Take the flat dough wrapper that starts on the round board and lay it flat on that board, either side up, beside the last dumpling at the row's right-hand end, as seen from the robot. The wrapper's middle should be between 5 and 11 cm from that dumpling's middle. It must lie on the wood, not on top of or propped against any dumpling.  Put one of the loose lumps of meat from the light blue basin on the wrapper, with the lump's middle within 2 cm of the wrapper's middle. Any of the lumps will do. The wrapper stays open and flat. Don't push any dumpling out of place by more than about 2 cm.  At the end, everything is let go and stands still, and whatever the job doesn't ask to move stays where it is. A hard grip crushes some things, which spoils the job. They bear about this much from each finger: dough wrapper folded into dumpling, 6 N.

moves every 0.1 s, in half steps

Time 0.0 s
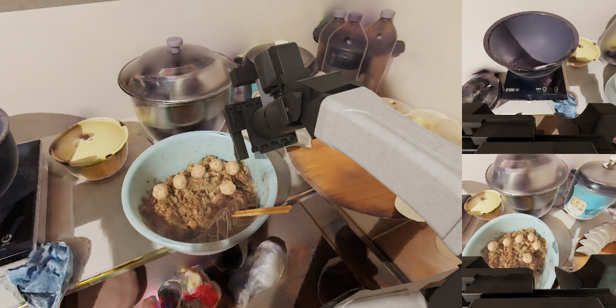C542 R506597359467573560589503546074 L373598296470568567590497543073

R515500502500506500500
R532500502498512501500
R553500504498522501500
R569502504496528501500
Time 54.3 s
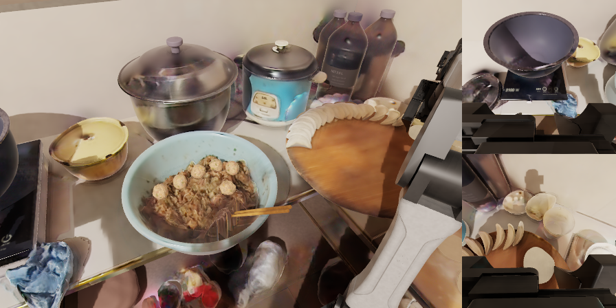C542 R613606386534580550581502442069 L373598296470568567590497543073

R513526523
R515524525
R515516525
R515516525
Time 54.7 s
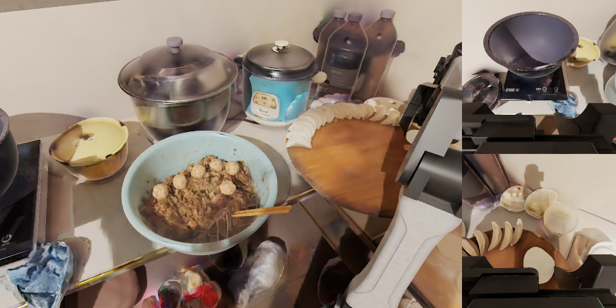C542 R613609387532581548581502442069 L373598296470568567590497543073

R515514525
R516516527505498496500
R515516525
R515522523
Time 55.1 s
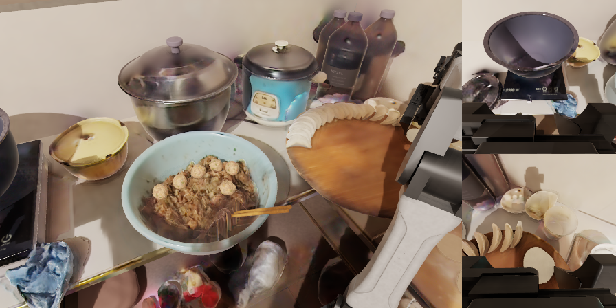C542 R614609388533580550582502442069 L373598296470568567590497543073

R512530520
R511530518
R509530516
R509526516
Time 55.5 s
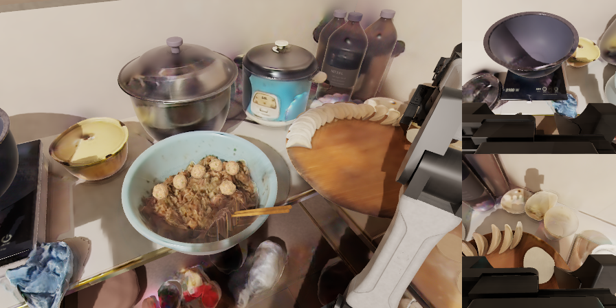C542 R615609389534580550582502442069 L373598296470568567590497543073

R508524514
R508524514
R508524514
R507522511
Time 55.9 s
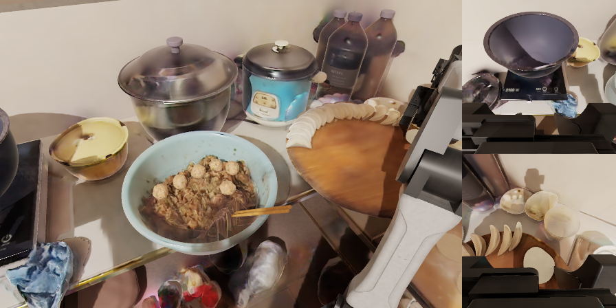C542 R615611390533580550582502442069 L373598296470568567590497543073

R504512507
R501502504
R501496504
R501496502
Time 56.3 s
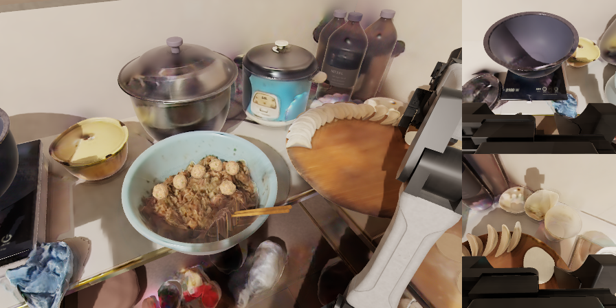C542 R616613390533580550582501443069 L373598296470568567590497543073

R498496501
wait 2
R500498500500500500506
R500498500500500500506
R500498500500500500505
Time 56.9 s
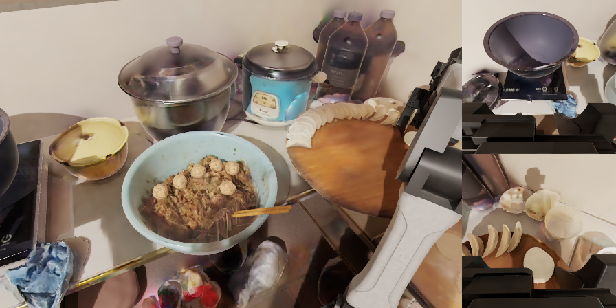C542 R616613390533580550582502443075 L373598296470568567590497543073

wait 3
R496484495
R494468491
R488444485
R483422478
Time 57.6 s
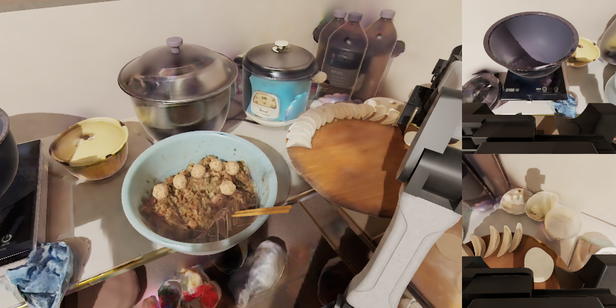C542 R616610390533580551582502443075 L373598296470568567590497543073

R460406467498496501500
R435400458496494501500
R407420455497486503500
R395434458498480501500
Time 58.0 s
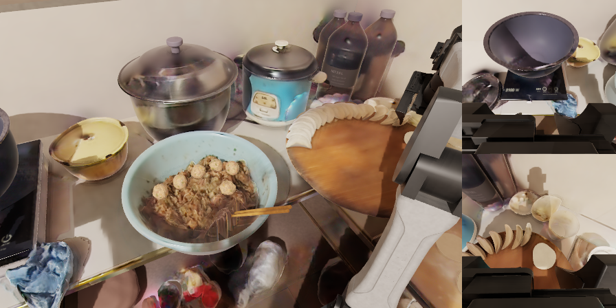C542 R608600389531580552585502447075 L373598296470568567590497543073

R394452461500476500500
R394476461496476501500
R397494466495476504500
R400496469494476502500
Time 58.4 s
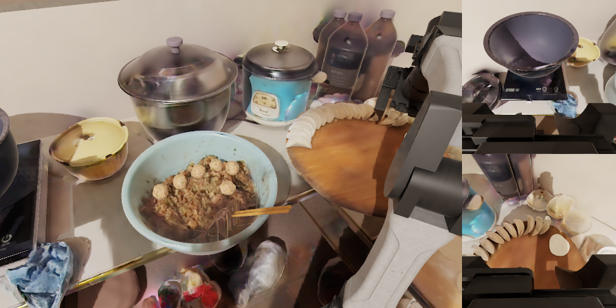C542 R591597386523580556591502459075 L373598296470568567590497543073

R401492471498476501500
R403484473500476500500
R404480474502476499500
R407480478504476499500
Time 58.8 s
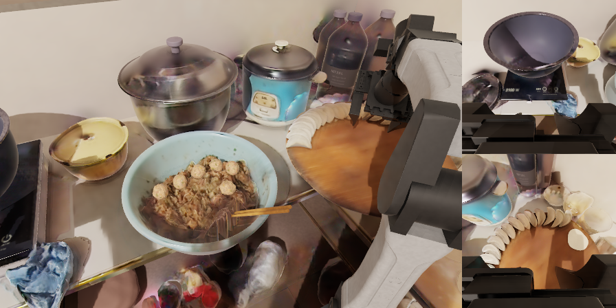C542 R576598384515581557596502472075 L373598296470568567590497543073

R408484475502476499500
R408486475502478499500
R411486477504478499500
R411486477504478499500
